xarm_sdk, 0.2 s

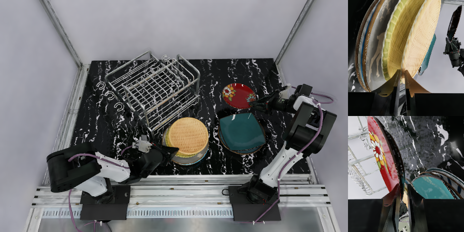R 386 -346 120, 57 66 -49, -36 -34 -87, 7. L 181 19 71, 74 -50 -44, 34 -28 90, 6. Camera -169 11 963, 50 1 -86, 0 -100 -1
right.set_servo_cartesian([385.7, -346.4, 120.3, -119.3, 2.6, -42.1])
right.set_gripper_position(68)
left.set_servo_cartesian([181.2, 18.7, 70.7, 116.3, -2.2, 55.1])
left.set_gripper_position(60)

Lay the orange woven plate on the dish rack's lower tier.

right.set_servo_cartesian([439.2, -350.7, 115.6, -117.8, -0.8, -45.0])
right.set_gripper_position(0)
left.set_servo_cartesian([181.7, 13.3, 94.3, 107.9, -0.7, 55.3])
left.set_gripper_position(0)
